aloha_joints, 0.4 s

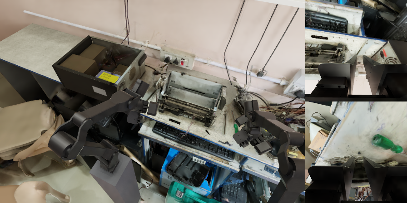R joints 17 112 74 -41 21 -118, 392 -254 39, 27 -29 -92, 73 69 0, 20. L joints -10 65 42 -34 -11 164, 287 291 122, 56 10 -82, -16 99 1, 15. Camera -191 -3 844, 57 27 -78, 43 -90 -1
[-0.183, 1.132, 0.726, -0.596, -0.198, 2.855, 0.18, 0.300, 1.956, 1.286, -0.717, 0.362, -2.065, 0.24]

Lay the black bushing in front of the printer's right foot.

[-0.183, 1.132, 0.726, -0.596, -0.198, 2.855, 0.18, 0.299, 1.981, 1.281, -0.690, 0.368, -2.056, 0.24]
